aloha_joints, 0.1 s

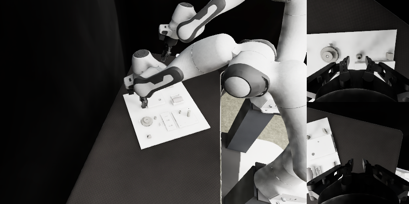R joints -19 17 11 -125 12 158 -81, 624 -323 147, 30 9 -95, 30 -95 0, 29. L joints -21 43 0 -90 0 135 -98, 661 -4 57, 3 -1 -100, 52 -85 3, 47. Camera 407 676 890, 18 -63 -75, -96 -27 0
[-0.359, 0.752, -0.007, -1.573, 0.008, 2.358, -1.709, 0.55, -0.328, 0.297, 0.198, -2.180, 0.207, 2.751, -1.417, 0.34]

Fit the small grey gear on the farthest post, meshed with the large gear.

[-0.374, 0.783, 0.002, -1.506, -0.002, 2.290, -1.763, 0.55, -0.328, 0.297, 0.198, -2.180, 0.207, 2.751, -1.417, 0.35]
